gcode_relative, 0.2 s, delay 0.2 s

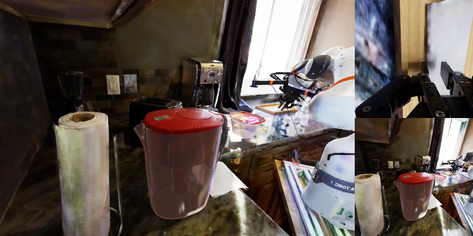R 855 23 32, 28 29 -91, 63 66 40, 24. Camera -608 332 402, 88 32 -36, 36 -93 5

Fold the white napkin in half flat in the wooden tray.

G91 G1 X-7.4 Y-4.3 Z32.5 A0.4 B-0.2 C0.0 S27.5
